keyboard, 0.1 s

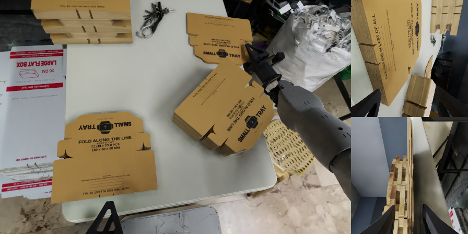R 354 593 513, -51 1 86, 1 100 -1, 32. L -67 496 -36, -4 42 91, -1 -91 42, 64. Camera 598, 13 93 35, 99 -14 0

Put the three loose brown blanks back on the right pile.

L> x1
